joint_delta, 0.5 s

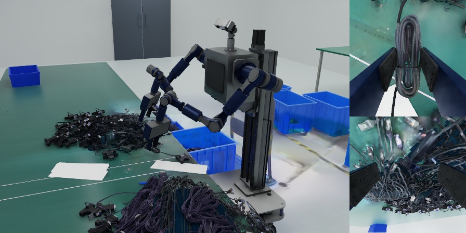R joints -51 75 54 -107 15 126 -100, 432 -284 116, 26 -26 -93, 70 71 0, 86. L joints -116 -114 129 -79 -5 95 17, 478 33 56, 16 -29 -94, -88 -48 0, 34. Camera 938 1682 857, -32 -88 -34, -94 34 0

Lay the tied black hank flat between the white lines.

L494433327563745444233486
